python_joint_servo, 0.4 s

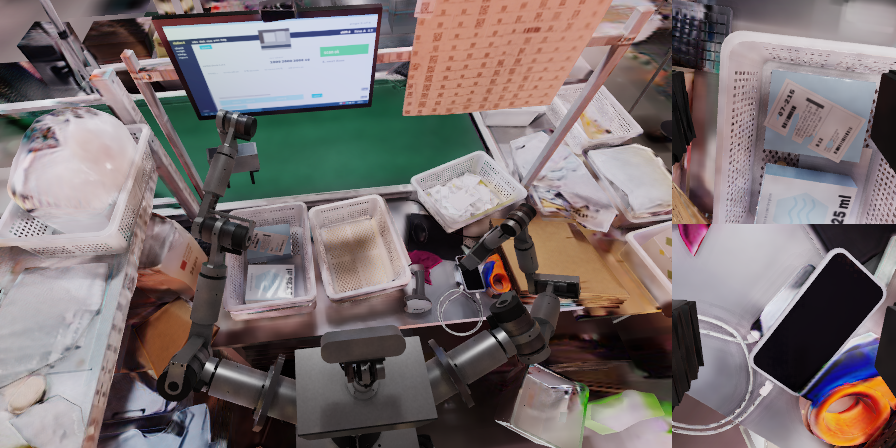R joints 125 -47 -67 -112 66 138 -1, 344 -449 185, 20 3 -98, 60 -79 10, 72. L joints -43 83 -100 16 5 106 -28, 607 312 408, 16 11 -98, 15 -98 -8, 72. Camera -182 48 1290, 55 -3 -84, -10 -99 -3
right.servo_j([2.188, -0.818, -1.161, -1.949, 1.160, 2.408, -0.016])
right.gripper.move(0.072)
left.servo_j([-0.757, 1.452, -1.746, 0.272, 0.096, 1.849, -0.486])
left.gripper.move(0.072)

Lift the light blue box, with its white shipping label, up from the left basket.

left.servo_j([-0.862, 1.396, -1.798, 0.504, 0.057, 1.783, -0.505])
